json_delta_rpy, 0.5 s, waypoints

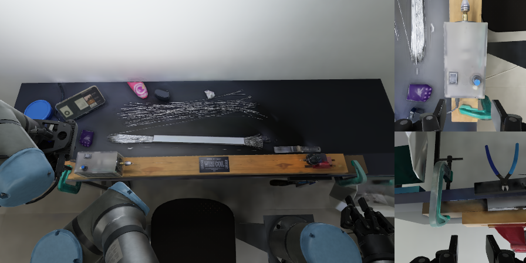R 113 -487 84, 88 -15 -45, 17 99 0, 35. L 237 342 189, 1 1 -100, -100 0 -1, 54. Camera 75 -2 775, 37 -2 -93, -2 -100 1

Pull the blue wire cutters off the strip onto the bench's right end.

{"right": {"position": {"x": 41.5, "y": 14.6, "z": -114.3}, "rotation": {"roll": -8.7, "pitch": 14.6, "yaw": 30.9}}, "left": {"position": {"x": 0.2, "y": 0.0, "z": 0.0}, "rotation": {"roll": 0.0, "pitch": 0.0, "yaw": 0.1}}}
